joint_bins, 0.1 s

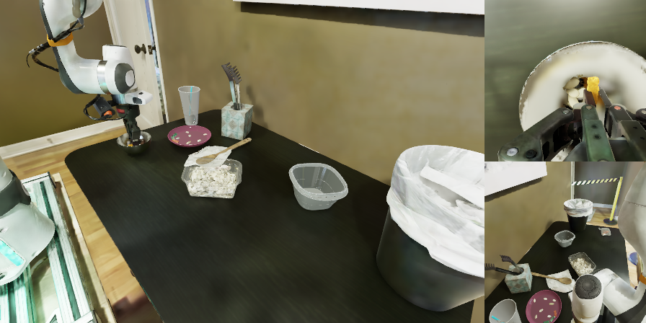R joints 37 35 8 -128 -12 162 56, 360 377 38, -1 0 -100, 4 100 0, 9. Camera 137 -496 519, 56 61 -56, 76 -65 5

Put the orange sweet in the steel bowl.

127 128 129 128 128 125 127 0
